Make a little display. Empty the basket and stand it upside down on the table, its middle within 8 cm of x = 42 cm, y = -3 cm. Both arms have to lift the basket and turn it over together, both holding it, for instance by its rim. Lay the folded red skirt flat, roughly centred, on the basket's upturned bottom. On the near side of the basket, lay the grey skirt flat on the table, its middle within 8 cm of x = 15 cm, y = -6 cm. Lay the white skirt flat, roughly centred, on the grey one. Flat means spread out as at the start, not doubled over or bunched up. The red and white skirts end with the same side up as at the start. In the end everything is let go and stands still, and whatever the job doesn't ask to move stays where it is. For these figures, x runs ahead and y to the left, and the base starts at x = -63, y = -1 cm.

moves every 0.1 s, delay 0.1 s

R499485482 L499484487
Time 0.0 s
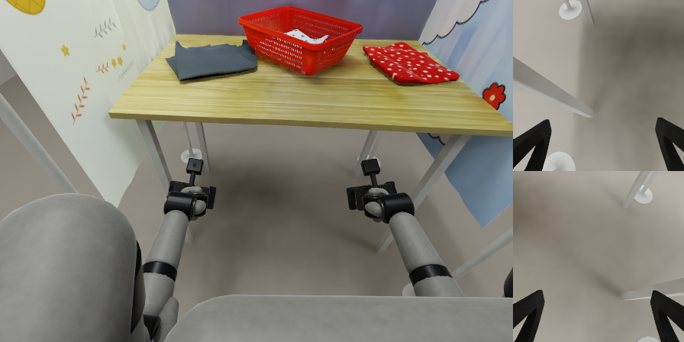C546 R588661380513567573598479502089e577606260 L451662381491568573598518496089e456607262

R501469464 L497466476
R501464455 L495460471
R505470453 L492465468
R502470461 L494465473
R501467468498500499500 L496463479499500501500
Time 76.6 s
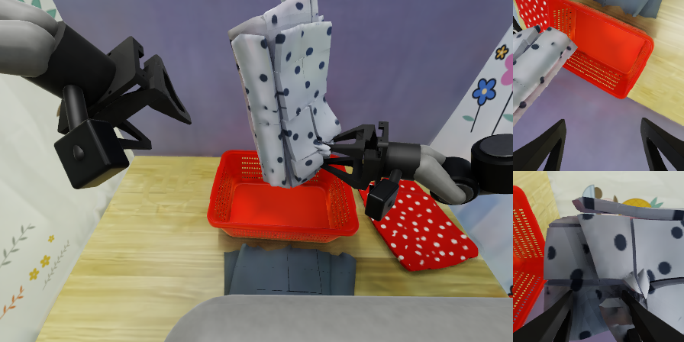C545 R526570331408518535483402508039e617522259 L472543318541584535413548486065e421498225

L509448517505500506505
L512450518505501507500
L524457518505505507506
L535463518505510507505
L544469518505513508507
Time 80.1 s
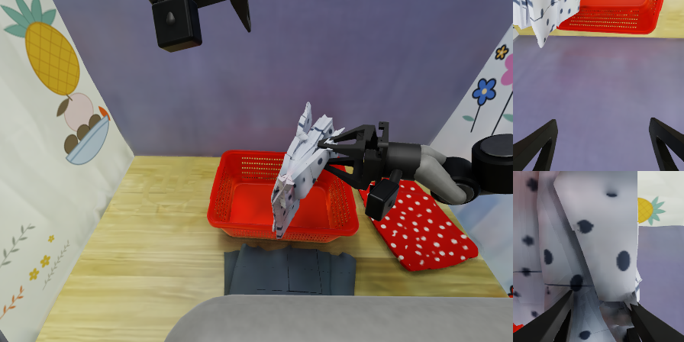C545 R527571332408519535483402508039e617522259 L487530352530585542405526516078e421502269

L494501503
L496501501
L498501500
hold
hold
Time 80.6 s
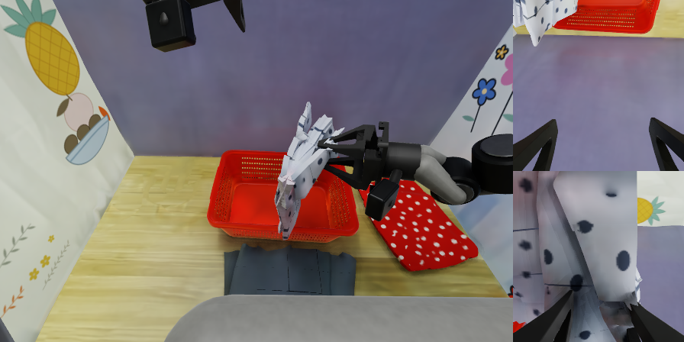C545 R527571332408519535483402508039e617522259 L486530353530585543405526515078e421502268

hold
hold
hold
hold
hold
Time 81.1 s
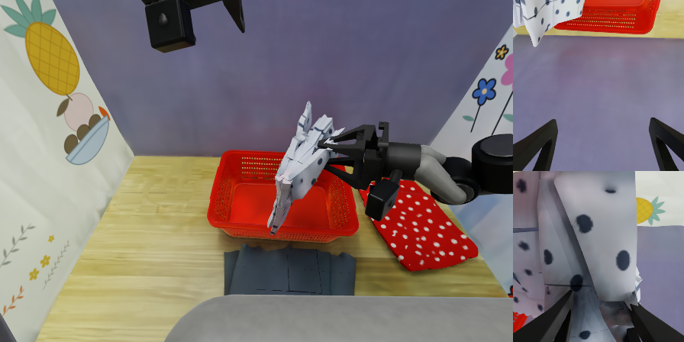C545 R527571332408519535483402508039e617522259 L486530353530585542405526515078e421502268

hold
hold
hold
hold
hold
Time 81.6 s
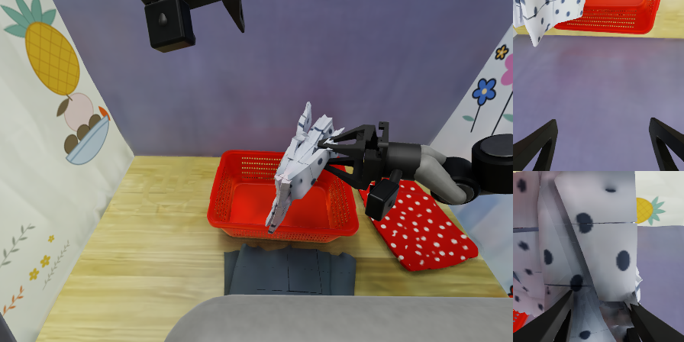C545 R527571332408519535483402508039e617522259 L486530353530585542405526515078e421502268

hold
hold
hold
R498493498499498496490 L487506495497498499493
R497487496497497493490 L474511490494497498493
R495481494497496491490 L466515487492495497495
